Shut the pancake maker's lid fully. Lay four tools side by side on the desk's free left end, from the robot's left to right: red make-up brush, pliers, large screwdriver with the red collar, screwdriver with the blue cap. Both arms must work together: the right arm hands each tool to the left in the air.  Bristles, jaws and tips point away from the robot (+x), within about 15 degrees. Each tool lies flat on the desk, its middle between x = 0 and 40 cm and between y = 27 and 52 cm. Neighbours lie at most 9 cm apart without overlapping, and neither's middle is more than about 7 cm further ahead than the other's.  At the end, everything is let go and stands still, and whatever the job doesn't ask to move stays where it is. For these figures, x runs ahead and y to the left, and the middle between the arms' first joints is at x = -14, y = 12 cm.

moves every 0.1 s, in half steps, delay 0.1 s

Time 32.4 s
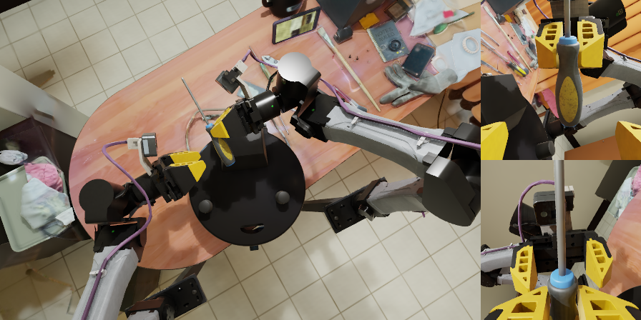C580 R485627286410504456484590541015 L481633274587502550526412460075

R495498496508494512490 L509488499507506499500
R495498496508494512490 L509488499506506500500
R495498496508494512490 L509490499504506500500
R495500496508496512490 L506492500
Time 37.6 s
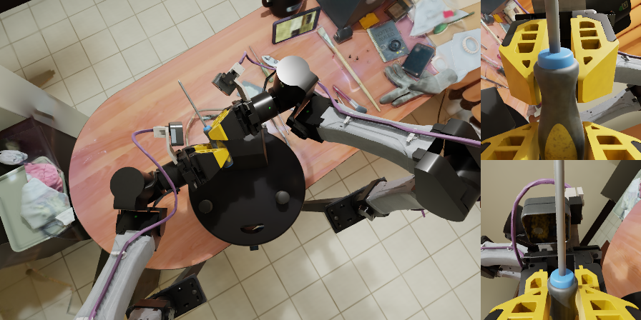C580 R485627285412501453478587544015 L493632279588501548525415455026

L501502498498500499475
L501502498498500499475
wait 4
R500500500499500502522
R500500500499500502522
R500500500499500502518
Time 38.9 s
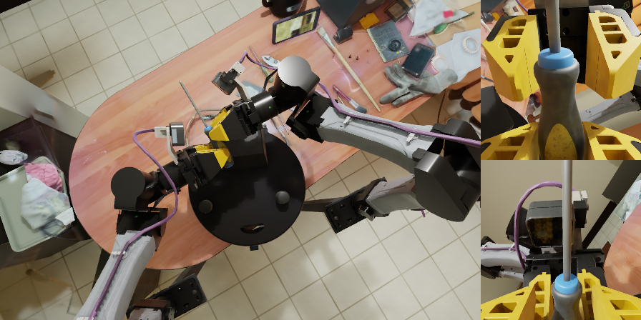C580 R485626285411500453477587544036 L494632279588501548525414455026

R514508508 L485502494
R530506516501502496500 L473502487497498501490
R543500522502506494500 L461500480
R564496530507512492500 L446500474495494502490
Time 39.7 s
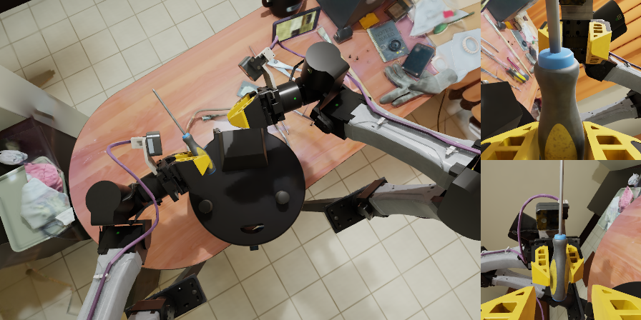C580 R499623293405508469489583554036 L481630274582505557531413462026

R579540527511526468500 L442552479464478514490
R581546530512528464500 L442564483461474517490
R582546531513528462500 L439568486460472519490
R585542530516528459500 L437566490459472522490
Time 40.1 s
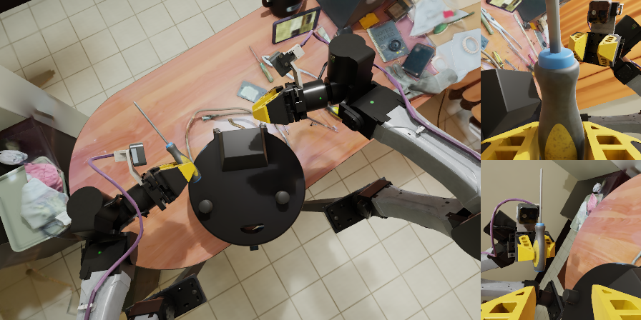C580 R512629299404524486511579560036 L472636271574519565540410481026

R588534529521526459500 L436560492462474524490
R587534524522522457500 L440552493464476526490
R588538522520520454500 L441548491465478529490
R586542517519516452500 L444548490465482529490
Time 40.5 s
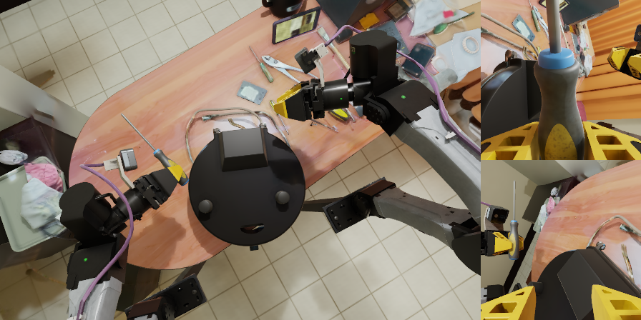C580 R523633305409541502533569564036 L465643271564536568550413500026

R587542515519514452500 L444550488464484531490
R585540513520512450500 L446558489462486530490
R584540512518510449500 L448568490460486531490
R581540513516508448500 L448572490458488530490
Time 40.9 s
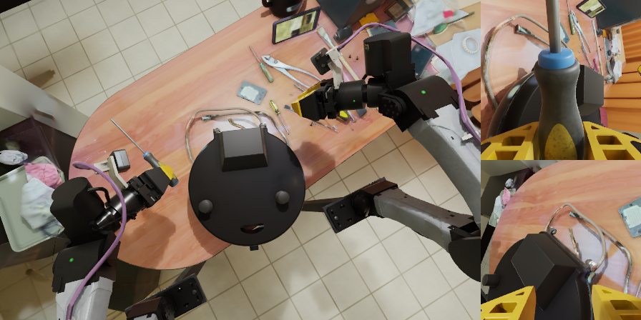C580 R535641309422561516554552566036 L458649270551554567561422516026

R583540514516508448500 L449568488458490530490
R583540514514506448500 L451564489458492530490
R581540513513504445500 L451564487457494532490
R579542512512502444500 L454566486457496532490
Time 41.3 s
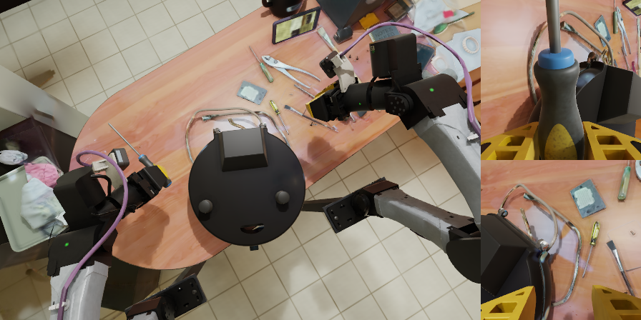C580 R546648312440576525568531567036 L451657271539572558569436533026

R579544512510500444500 L459566484455500532490
R579550512505498444500 L464566481455502532490
R579558512501498442500 L471566482455504532490
R579568508496498440500 L474566479454506529490
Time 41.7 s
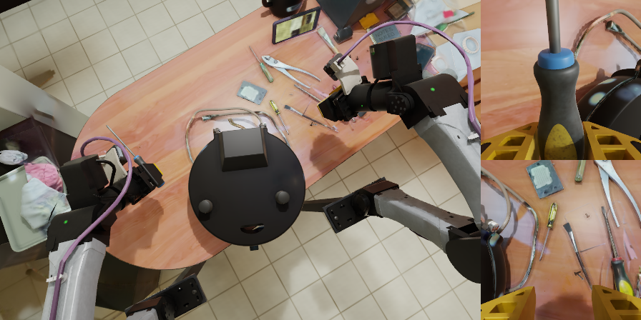C580 R555653316462586533573507568036 L446666271526585545576453545026

R578576505492496439500 L472566478452508528490
R575582500490494440500 L475564477452508528490
R573582501490492440500 L478564474452510528490
R552560499490494455500 L486546471461510521490
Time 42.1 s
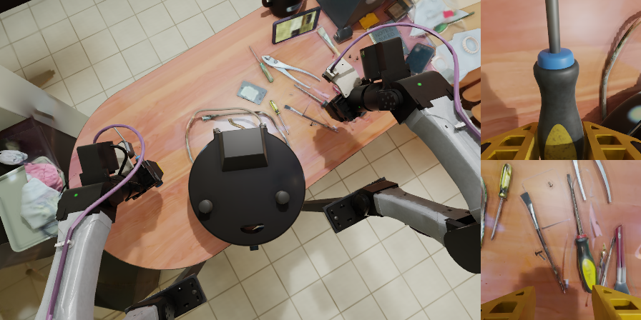C580 R566664317486594532572487568036 L443675272514595529582472550026

R542552502492492460500 L486542471462510519490
R535548503493492463500 L486538471463508517490
R535552499491492464500 L489540474464508516490
R527544496490494472500 L492534471468508511490
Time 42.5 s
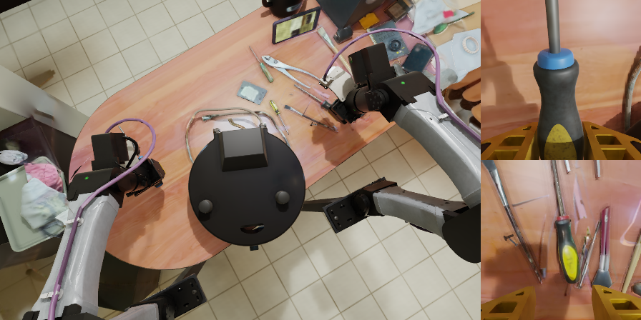C580 R570670319502595531567476570036 L441680272507598520585483550026

R523536496491494475500 L492530467468508509490
R521532496490494477500 L494524467470508510490
R520536493489494478500 L495524470471508508490
R519536490487494478500 L497524469471508508490
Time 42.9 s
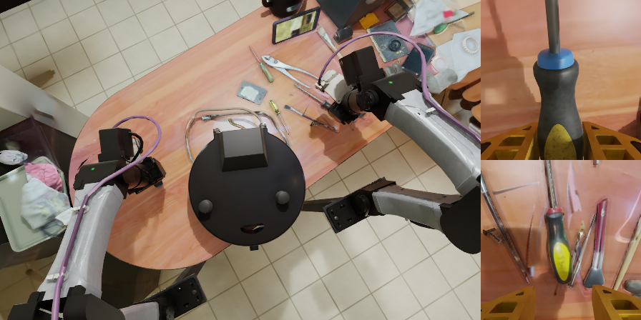C580 R572673320510595531563470571036 L441682272504599514586490550026

R518534488488494480500 L496524468472508506490
R515532489488494480500 L496522468472508506490
R518534488488496480500 L497522469472508506490
R516530487488496482500 L498520467474506507490
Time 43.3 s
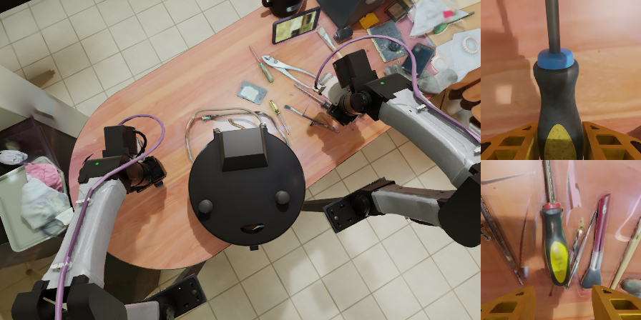C580 R573676320516594530560467573036 L440684272502599510587493549026

R514524486488496487500 L498518467474506505490
R514518486489498489500 L498514467477506504490
R512516486488498491500 L496514466478504502490
R510516485488498493500 L498514467478504502490
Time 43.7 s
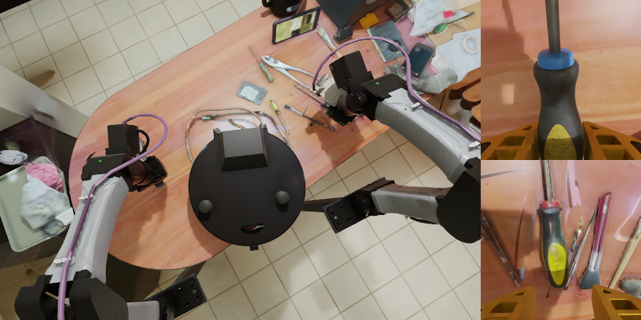C580 R574677320518594531559465573036 L440685272500600509587495548026

R511518483486498492500 L498514467478504502490
R510514485488498493500 L499512470480504501490
R510510487491498494500 L500506472485504500490
R507504488493500497500 L500500478489502500490
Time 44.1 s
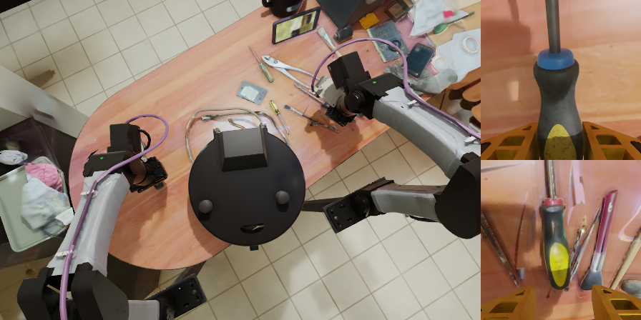C580 R574679320519594528557466574036 L440686269500600503588499547026

R506502490 L501498487494502500490
R504502491 L500500494
R501502496
hold
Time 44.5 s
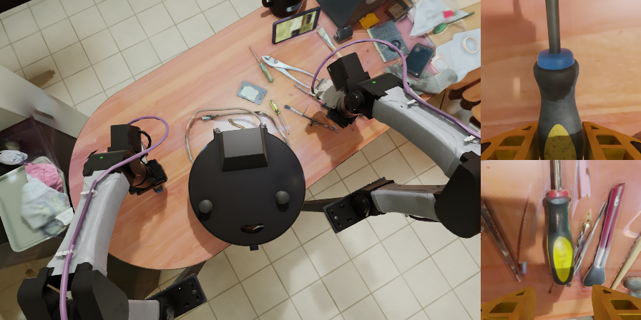C580 R575680318521594525557467576036 L440686268500600500589500547026

hold
R497498503
R497498503
R497498503
R499496504
R499496504
R499496504
R497496503
R497496503
R497496503
R499498504
R499496504
R499498504
R500506504502498501500 L500506500
R505514504 L500512500
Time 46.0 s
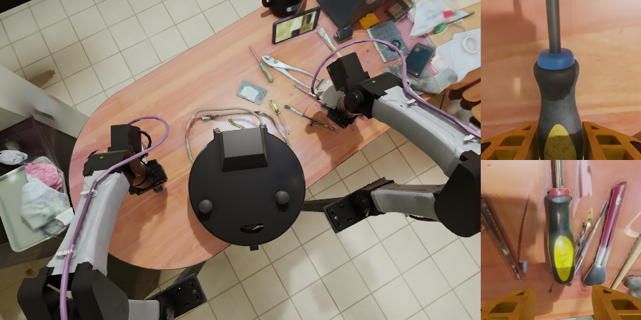C580 R575679319521595525556467576036 L440686268500600500589500547026

R510532506502494501500 L500522500
R517546507502494501500 L500528500
R515550506500494500500 L501530498
R510548506 L501528498
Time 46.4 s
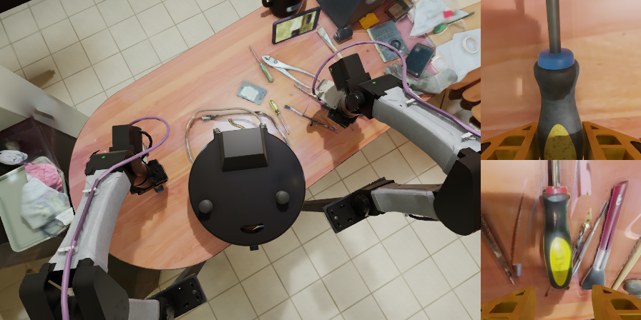C580 R577683319521594525555467577036 L440689268500600499589500547026

R504540510503496503500 L500522500
R506538507503496503500 L500520500
R505536504 L501518498
R503534503 L501518496
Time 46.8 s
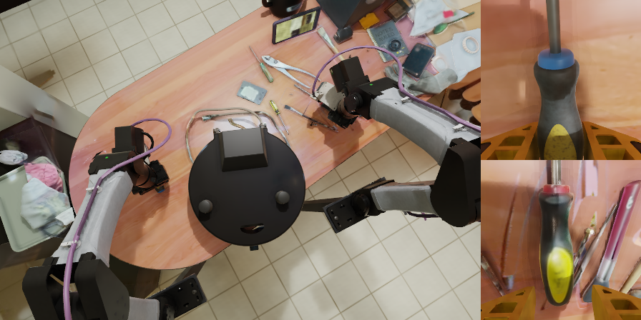C580 R578687321521594526553467578036 L440691268500600500589500547026

R502526501 L501516496
R503528499 L501516496
R505530498 L501516496
R505530498 L501516496
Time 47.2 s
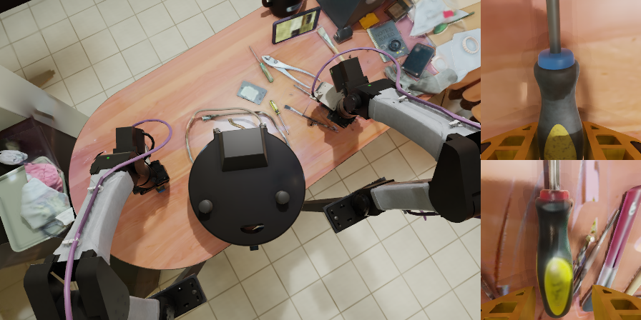C580 R578689322521594526553467578036 L440692268500600500589500547026

R504524495 L500514494
R501518496 L501510496
R502516494 L502508494
R502516494 L501508496
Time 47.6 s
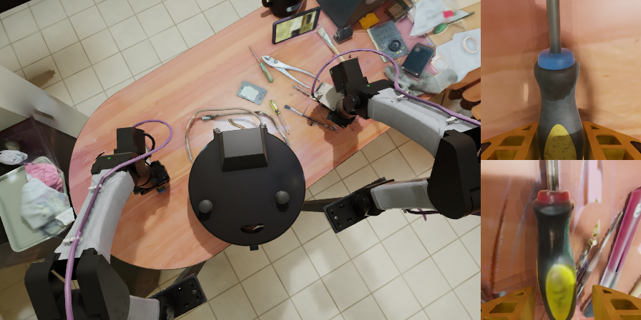C580 R578690322521594526553467578036 L440693268500600500589500546026

R502516494 L501508496
R500514494 L501506496
R499508497 L501504498
R498504499
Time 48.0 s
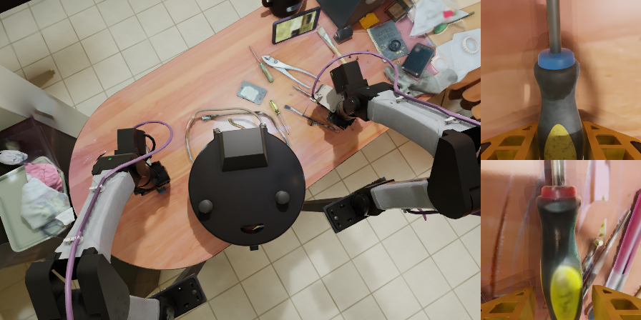C580 R579692321520594526553467578036 L440693268500600500589500546026

R500502500
hold
R501502496
hold
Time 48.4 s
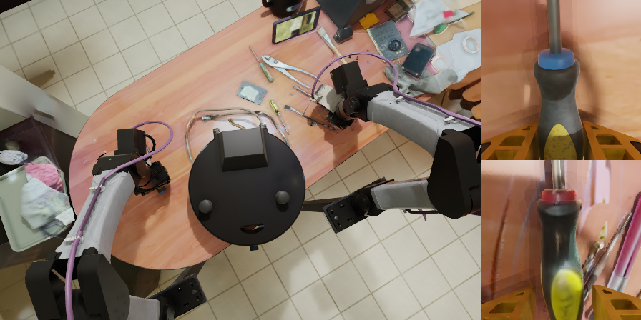C580 R579692321519594527553467578036 L440694268500600500589500546026

hold
hold
hold
R500504500
R502506501
R502506501
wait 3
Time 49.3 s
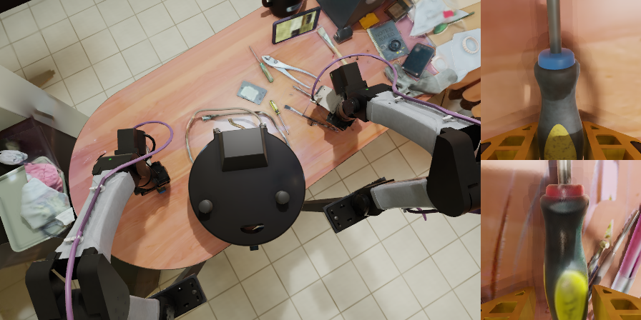C580 R579693321520595526553467578036 L440694268500600500589500546026

hold
R499500502500500500464 L501500498500498500514
R500500500500500500464 L501500498500500500514
R500500500500500500470 L500500500500500500512
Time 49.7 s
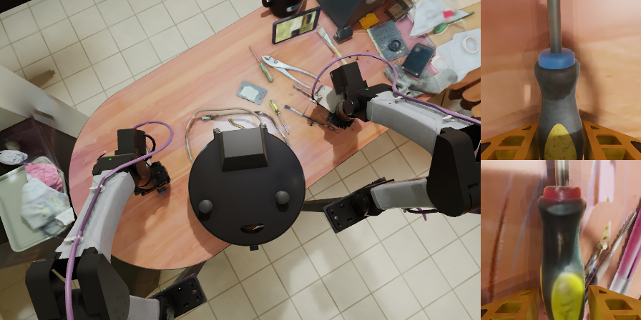C580 R579693321520594526553467578030 L440694268500600500589500546038

R500500500500500500470
R500500500500500500470
hold
R499490497 L500490500
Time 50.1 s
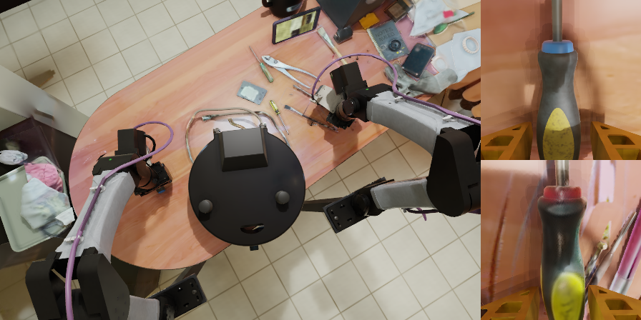C580 R579693321520594526553467578030 L440694268500600500589500546038

R496482494 L500480500
R491452486 L500448500
R483420478 L500414500
R481406477 L499400504
R479402487506502502490 L499396504
R490430492506504502490 L500420496
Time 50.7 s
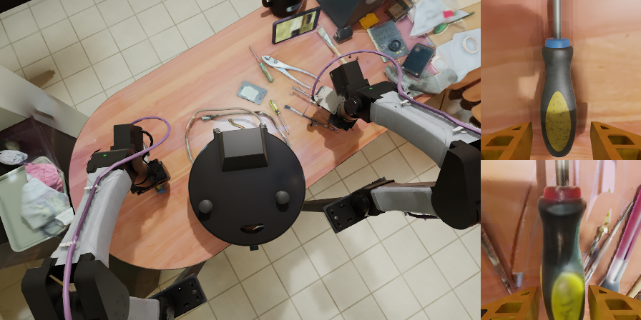C580 R577684319519595526552468579030 L440686269500600499589500546038

R497454490 L502444490
R499468493 L502462490
R496468500504504500490 L500464496
R495468507508504501490 L499464502
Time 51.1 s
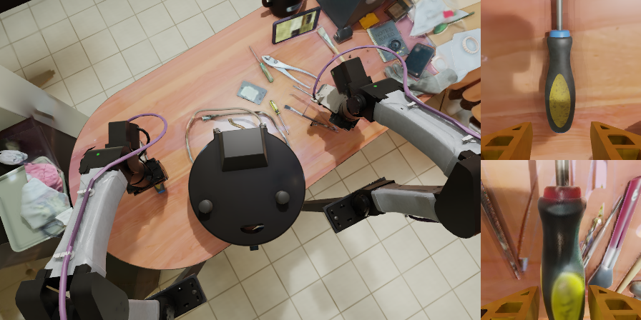C580 R577683317520595523553470579030 L440683268500600497589501546038

R494468509508502501490 L499464502
R496470509508502501490 L499468504506500500500
R497478507506502500490 L499476504
R500490504 L499490502
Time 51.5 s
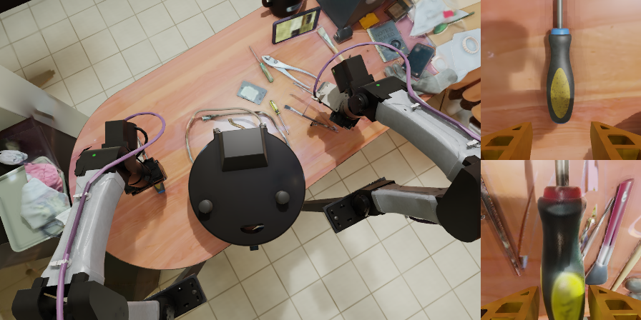C580 R576679318519595526554468578030 L440679268500600500589500546038

hold
hold
hold
hold
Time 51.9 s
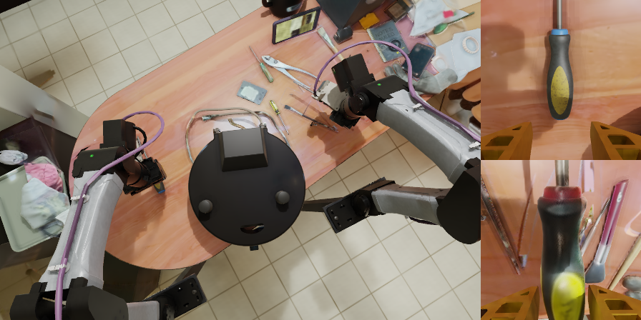C580 R576679318519595526554468578030 L440678268500600500589500546038

hold
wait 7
R498494499500500504490 L500500500503498499500
R496486499501502507490 L502496501503498497500
R488468497503504519490 L501486503511496494500
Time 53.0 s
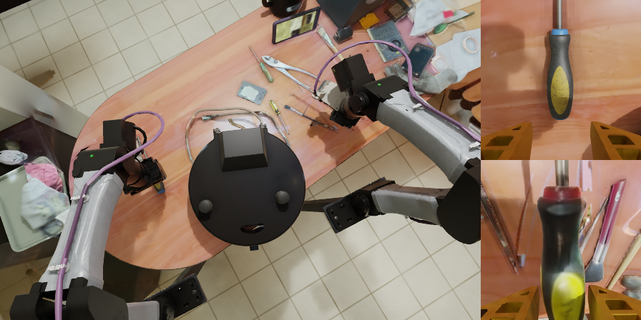C580 R576678318519594527554467577030 L440678268500600500589500546038

R481452494506504528490 L503476503517494490500
R470436490507508542490 L505462504526490483500
R459428484505508552490 L503452508532488478500
R446430478501508556490 L504448510536486475505
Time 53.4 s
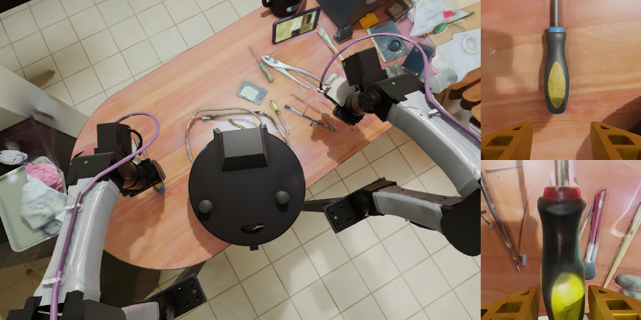C580 R573668318505595532562472573030 L440673267506599510586490549039

R437432475498506559490 L509448514539488473505
R428438471495504561490 L512448518540488471505
R424438470492502564490 L513446520540490469500
R419440470490502563490 L516442526541490467500
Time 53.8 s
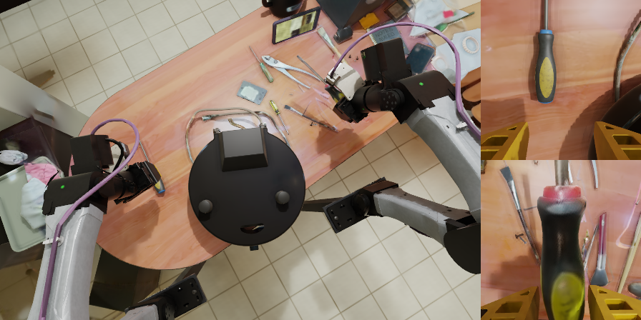C580 R565658316483593533569488571030 L441665267517595526581471551045

R417438471489500565490 L517442526541492467500
R410438471488498566490 L519440527542494465500
R408436467488496566490 L521438528544496466500
R403434468487494566490 L523434529544500466506
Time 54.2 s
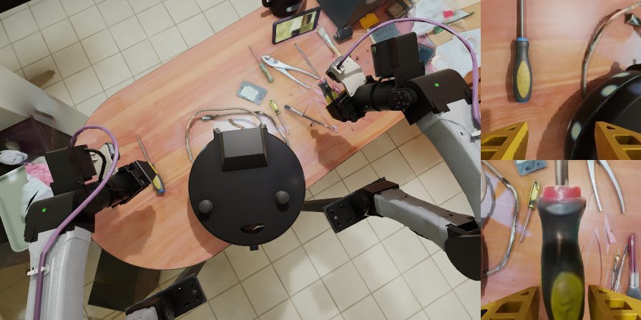C580 R557652313463588530572507569030 L443659269528587540575454548045

R401432467487492566490 L524432531546502467506
R397430467486488568490 L525430534546504465505
R396428469486486568490 L526428532546506465500
R393426472488484568490 L528426533546508465500
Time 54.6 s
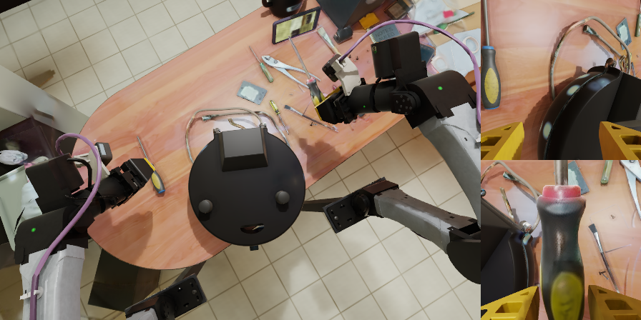C580 R544645308440577520565533568030 L446650271541572555565434537052

R393424472488482568490 L530422533548510467500
R391426471486480568490 L532422534548512467500
R392430468482478566490 L534420533548514467500
R392438463479474563490 L534420533547518469506
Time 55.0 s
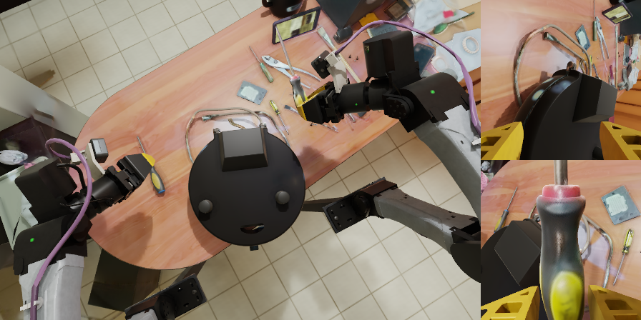C580 R531637305423562513553551568030 L450643275552558563557422525052

R395448460476472559490 L534418533549520470506
R396458458473468556490 L539418533550522473505
R398462459472466553490 L541422532547524474500
R426470470481472542490 L534436522538520481500
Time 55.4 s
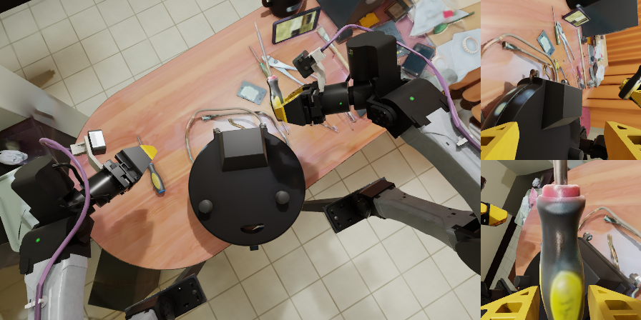C580 R517632300410544498533569565030 L454635279562539568547412507059

R426468468484472541490 L540440525539524483500
R424468463483468543490 L546446525537528483500
R437478464486470535490 L539460520529524486500
R436482461485468533490 L542464523531526487505
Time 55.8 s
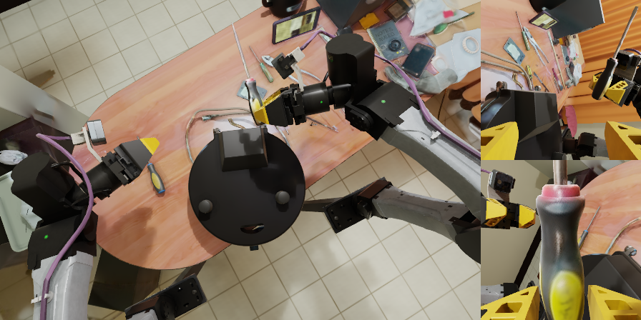C580 R506629296406530486516579559030 L459627283571524567540409491059

R432478460486466535490 L544466524533528487505
R446480463490468530490 L538474519528524490500
R450488458489468528490 L538476517527526491500
R457486461491470527490 L537476515527524491500
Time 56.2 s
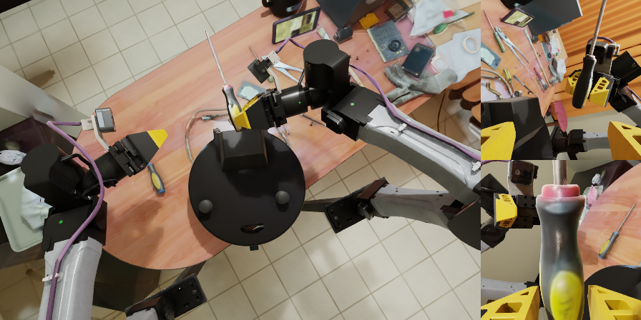C580 R496627293405517474501585552030 L464624286578513561533408477064

R455488461494470526490 L540478514526526493500
R470496462496472520490 L530482510523520496500
R479496466497476518490 L526482506520516497500
R482494469500478517490 L521482506520514497500
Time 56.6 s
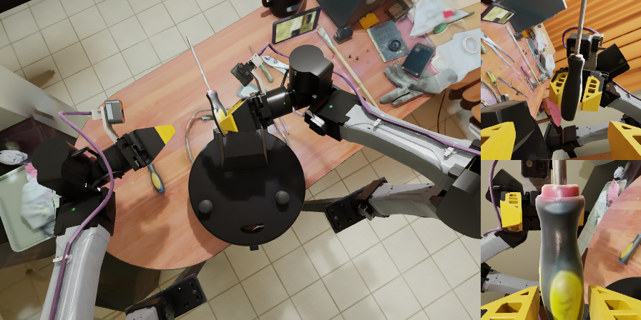C580 R490627291406510467493587548030 L468623288582508556529409470064

R482500469500478515490 L523486507518516499500
R484504470499478513490 L521490506518514499500
R487502473501480513490 L519488506517514500500
R493498475504482512490 L516484504517510500500
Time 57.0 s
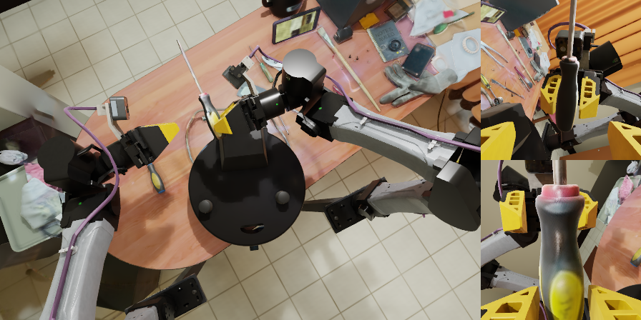C580 R487627289408506462488589544030 L470623289585505553526410466064

R493496475504482512490 L516484504515510500500
R491496475504482512490 L515484506515510500500
R491498475504482512490 L515486506515512500500
R494496478504484512490 L513486505514510501500
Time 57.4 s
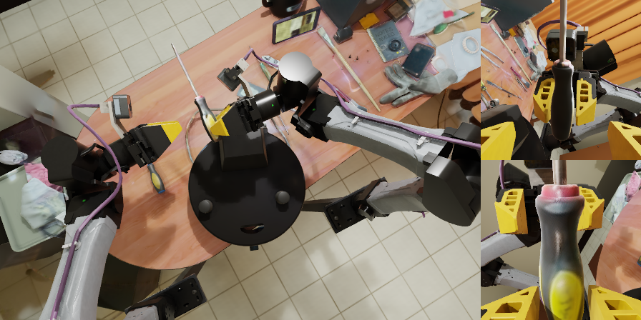C580 R485628287409504459485589542030 L471623290586503551524410463064

R499492482506486511490 L509484504514508501500
R502492484508488512490 L507482503514506501500
R502494484509488510490 L507484503514506501500
R502494484507488509490 L507486503512506503500
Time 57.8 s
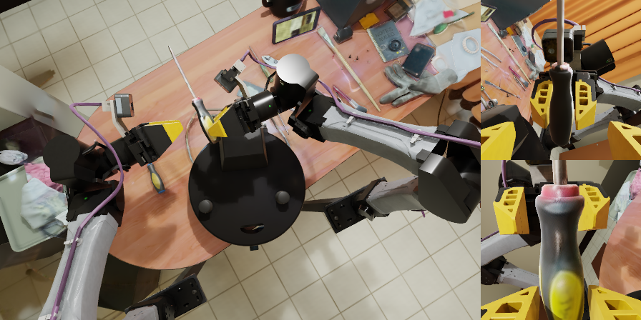C580 R484627287409503458484589542030 L472622290587502549524411462064

R502496484507488509490 L506488502510504502500
R501496487508490507490 L504492501508502501500
R501498492506494507490 L502496501
R502498494505498504490
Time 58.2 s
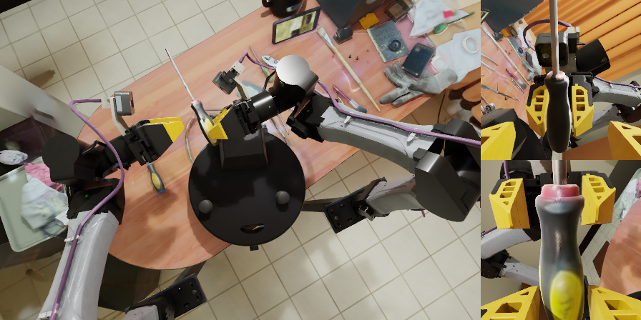C580 R485627285411501454479588542030 L473620290588500548524413457064

hold
hold
hold
R500504500
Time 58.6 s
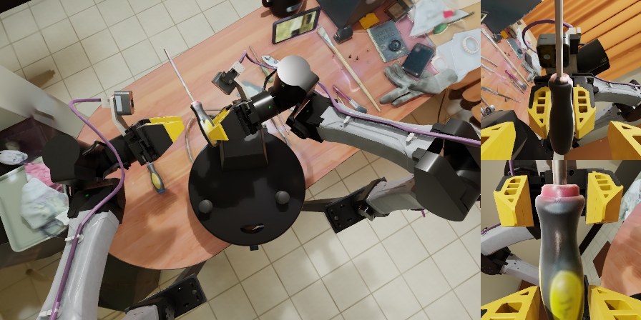C580 R485626285412500453478587544030 L473620290588500548524413456064

R500504500
R500504500
R502504501
R501504503
